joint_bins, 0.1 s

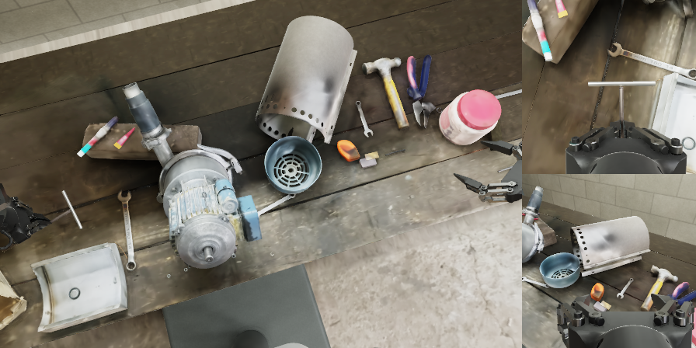R joints 55 -41 -65 96 37 -26 -79, 304 -564 262, 71 40 -59, 51 -86 4, 89. L joints 101 66 -26 -97 -80 2 38, 456 316 134, 6 -16 -99, -97 -23 -2, 6. Camera 186 -95 1073, 25 -7 -97, -29 -96 0

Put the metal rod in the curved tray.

128 128 128 128 128 128 128 255 126 128 129 124 129 127 128 0
